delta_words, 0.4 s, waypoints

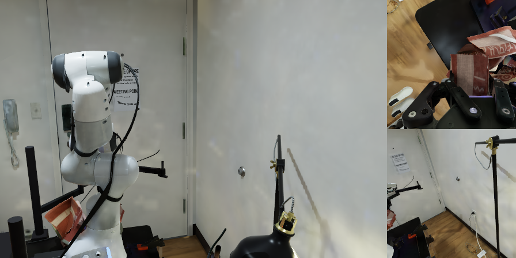R -350 727 1451, 7 96 -28, -28 -25 -93, 54. Camera 850, 0 26 96, 100 0 0

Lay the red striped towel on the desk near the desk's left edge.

R left 1 down 6 away 5 tipleft 1 close 41
